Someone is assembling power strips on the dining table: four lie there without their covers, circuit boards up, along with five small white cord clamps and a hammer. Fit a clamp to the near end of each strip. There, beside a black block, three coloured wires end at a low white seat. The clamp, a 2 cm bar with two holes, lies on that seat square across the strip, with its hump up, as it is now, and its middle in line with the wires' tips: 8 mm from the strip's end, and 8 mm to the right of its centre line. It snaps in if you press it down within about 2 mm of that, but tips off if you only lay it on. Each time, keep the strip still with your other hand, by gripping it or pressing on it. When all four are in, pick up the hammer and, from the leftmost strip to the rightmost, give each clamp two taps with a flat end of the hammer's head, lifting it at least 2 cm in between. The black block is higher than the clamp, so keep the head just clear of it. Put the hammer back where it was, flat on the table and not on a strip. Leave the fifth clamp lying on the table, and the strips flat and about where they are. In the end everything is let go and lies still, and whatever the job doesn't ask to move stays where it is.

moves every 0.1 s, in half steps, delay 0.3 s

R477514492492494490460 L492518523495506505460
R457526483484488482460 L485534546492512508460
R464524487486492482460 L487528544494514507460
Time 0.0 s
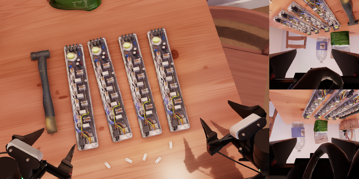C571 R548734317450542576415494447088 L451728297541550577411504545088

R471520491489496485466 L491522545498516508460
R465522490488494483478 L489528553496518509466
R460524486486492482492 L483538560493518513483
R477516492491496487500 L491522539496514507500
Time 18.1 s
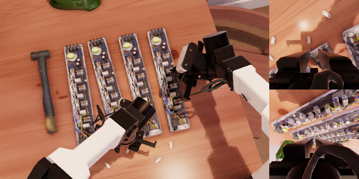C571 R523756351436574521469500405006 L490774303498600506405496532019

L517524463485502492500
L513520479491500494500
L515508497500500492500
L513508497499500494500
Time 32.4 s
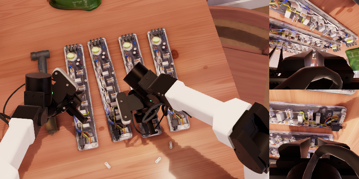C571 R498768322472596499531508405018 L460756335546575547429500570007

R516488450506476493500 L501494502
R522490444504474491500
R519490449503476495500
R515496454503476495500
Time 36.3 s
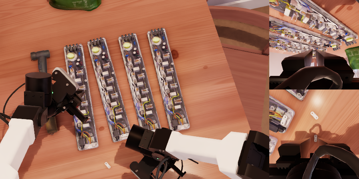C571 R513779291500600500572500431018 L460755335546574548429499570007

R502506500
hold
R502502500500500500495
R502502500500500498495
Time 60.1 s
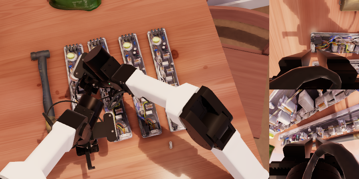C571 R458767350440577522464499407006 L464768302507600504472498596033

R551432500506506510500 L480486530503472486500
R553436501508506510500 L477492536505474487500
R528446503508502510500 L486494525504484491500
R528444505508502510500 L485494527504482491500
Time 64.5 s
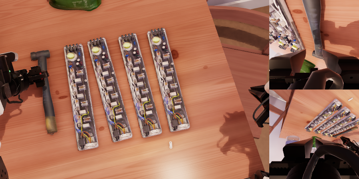C571 R569723326448573545432496427006 L424769355532577554409542495041

R493478504512498501500 L488502522505488497500
R495480505512496501500 L488504522504488499500
R495484505510498502500 L489506520504488499500
R497490503506498501500 L489502518504490501500
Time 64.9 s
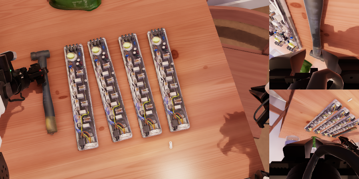C571 R569723326448573545432498427006 L424772358532576557411545489041

R500494502 L490498514504492501500
L491498510503494503500
L494496509
L494498507
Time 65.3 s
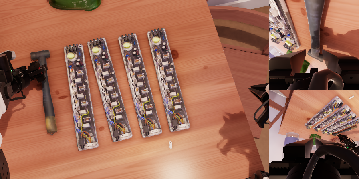C571 R569721327447570547433500426006 L423773359531575559413547485041

L494496507
L494496507
L497496505
L497496503
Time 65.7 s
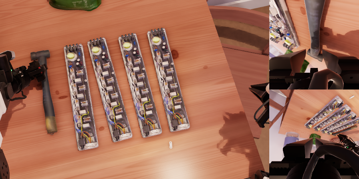C571 R569720327447570548433500426006 L423773360530575559413547484041

L500498502
L500498502
hold
hold
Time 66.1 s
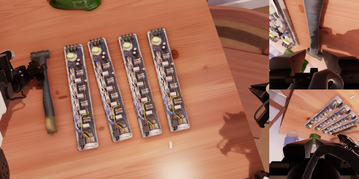C571 R569720327447570547433500426006 L422773360528575560413546484041

L504506507
L507512514
L507516514
L504516509
L502514509
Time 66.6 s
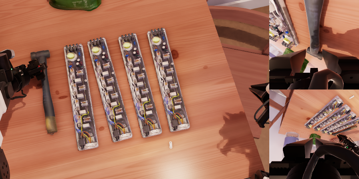C571 R569720327447570547433500426006 L423773362528574561413546484041

L504514509
L504514507
L503512505500500500493
L500512502500500500493
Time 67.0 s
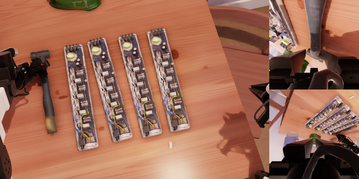C571 R569720327447570547433500426006 L423775364528574561413546484041

L498510500498500500492
L499508498
L499506498
L499506498
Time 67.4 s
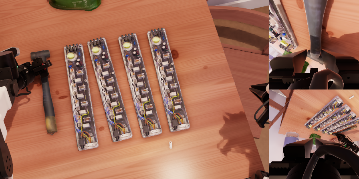C571 R569720327447570547433500426006 L424777364528574561413546484032

L499506498
L500506498
L499504498
hold
hold
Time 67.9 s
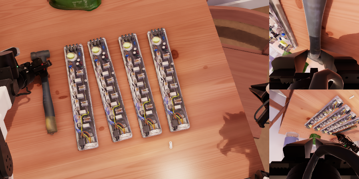C571 R569720327447570547433500426006 L424777364528575560413546484031

hold
hold
L502500499500502500469
L502502499500502500469
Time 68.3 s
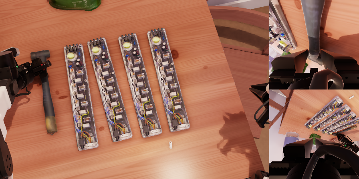C571 R569720327447570547433500426006 L424777364528575560413546484031

L502500500500500500474
L502500500500500500474
L502500500500500500474
L502500500
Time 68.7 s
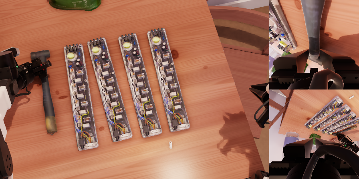C571 R569720327447570547433500426006 L424777364528575560413546484027

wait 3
L501472494
L501442486501502502490
L504424476506510516490
L507412481516518529490
L510420478518522535490
L509430471516522537490
L510438469516522537490
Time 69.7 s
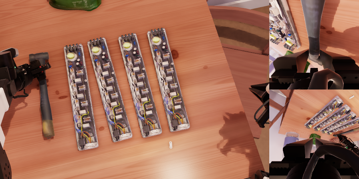C571 R569720327447570547433500426006 L425768359525577558408539489027

L514442468518524537490
L521450466520524538490
L525456463520522538490
L529460464520522538490
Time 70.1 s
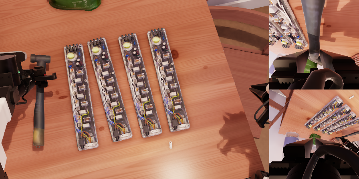C571 R569720327447570547433500426006 L428759351517578560402518505027

L531460466522522538490
L529466466522522538490
L527468463522520538490
L527472463522520538490
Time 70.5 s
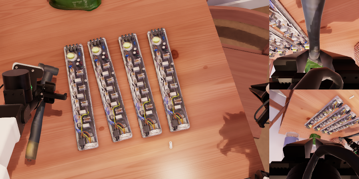C571 R569720327447570547433500426006 L434756340509578562403494522027

L525472463524520537490
L524476463524520537490
L524478463524520537490
L522482462524520537490
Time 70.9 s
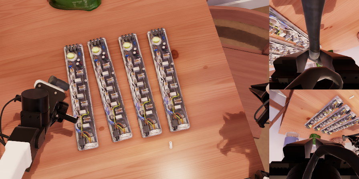C571 R569720327447570547433500426006 L442755328501574567413467538027

L522482462524518535490
L522484462524518535490
L522482462524518535490
L522482460523518534490
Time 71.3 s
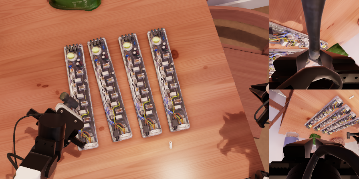C571 R569720327447570547433500426006 L447757318497569572429448547027

L520482460524516535490
L519482464523514530490
L515480471521510526490
L511478480520506519490
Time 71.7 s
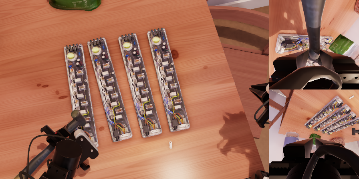C571 R569720327447570547433500426006 L452759307495562578452430552027

L503476495518500509490
L500476498517498506490
L505476497517500506490
L505478495515500506490
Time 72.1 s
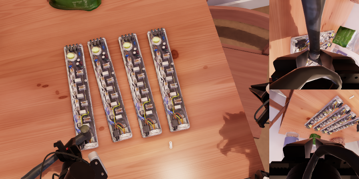C571 R569720327447570547433500426006 L455760300493557582468421553027

L503478497515498506490
L500476498516498504490
L500478498514498503490
L502478499514498503490
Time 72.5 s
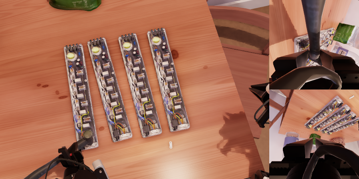C571 R569720327447570547433500426006 L457761297494555584476418552027

L500478500514496503490
L497478505513494499490
L494478509511492497490
L496478509511492497490
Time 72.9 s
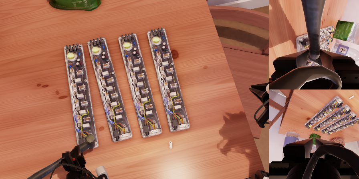C571 R569720327447570547433500426006 L458761295494553585482416551027

L496478509511492497490
L495478511511492497490
L498482510510494494490
L499488506505496495490
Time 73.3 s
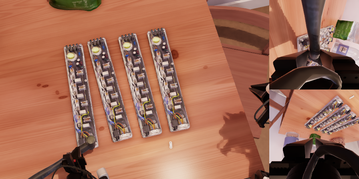C571 R569720327447570547433500426006 L458760295493552585482415550027

L500492502
hold
hold
hold
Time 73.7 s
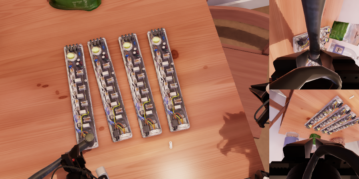C571 R569720327447570547433500426006 L458758296492548587479414546027

hold
L500530500
L499560498
L500558498498502500490
L505522503
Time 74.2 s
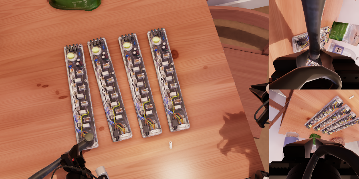C571 R569720327447570547433500426006 L457762296491549587480414547027

L504510499
L501472496
L501434496
L499452498
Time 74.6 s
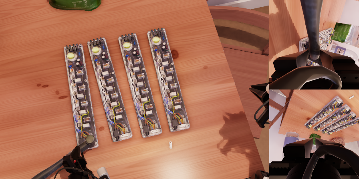C571 R569720327447570547433500426006 L458766296491548587478413545026

L496496493494502507490
L494544492494502507490
L499558496
L502556499
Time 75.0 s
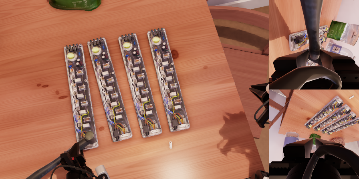C571 R569720327447570547433500426006 L458758296492548587479414546026

L505528503
L506512501
L503508497
L501472496
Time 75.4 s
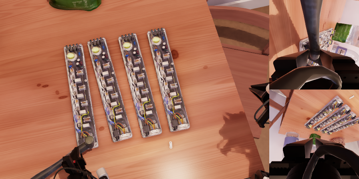C571 R569720327447570547433500426006 L458766296491548588478413545026

L501438496
L499456496
L496496493492502506490
L496514493492502506490
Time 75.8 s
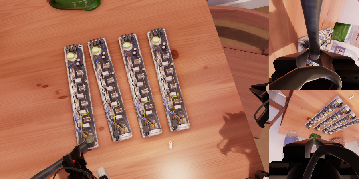C571 R569720327447570547433500426006 L458759296492547588477413544026

L500506498
L504502501
L504502501
hold
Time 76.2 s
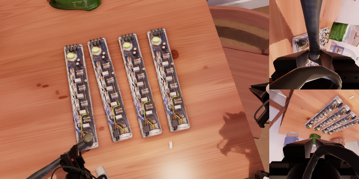C571 R569720327447570547433500426006 L457758296491549587479414546026

hold
hold
hold
L529500509
